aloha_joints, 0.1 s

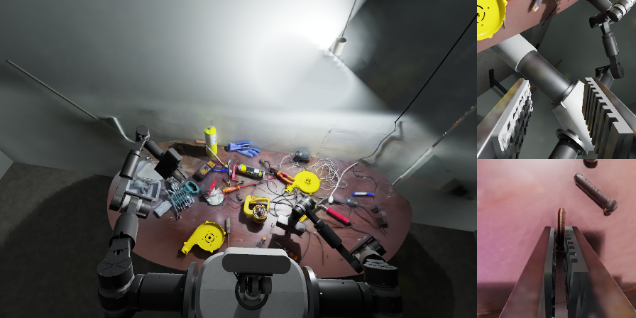R joints -68 70 49 -103 31 105 67, 378 -233 12, 0 0 -100, -38 -92 0, 6. L joints -142 -75 115 -49 -102 121 -36, 522 316 319, -59 -74 -31, 35 -58 74, 32. Camera -97 49 1439, 55 0 -83, 3 -100 2
[-2.485, -1.301, 2.006, -0.861, -1.776, 2.113, -0.627, 0.40, -1.180, 1.216, 0.850, -1.792, 0.533, 1.835, 1.175, 0.07]

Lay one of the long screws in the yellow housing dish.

[-2.485, -1.301, 2.006, -0.861, -1.776, 2.113, -0.627, 0.39, -1.178, 1.218, 0.851, -1.796, 0.533, 1.837, 1.181, 0.01]
